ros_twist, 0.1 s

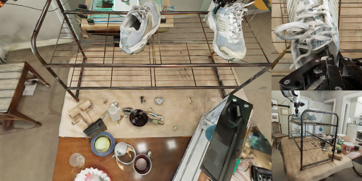R 397 367 393, 0 0 -100, 0 -100 0, 10. Camera 908 65 739, -45 0 -89, 0 100 0

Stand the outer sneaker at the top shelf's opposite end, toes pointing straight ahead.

twist: {linear: {x: 0.001, y: -0.001, z: 0.004}, angular: {x: 0.00, y: 0.00, z: 0.00}}
gripper: {position: 0.043}
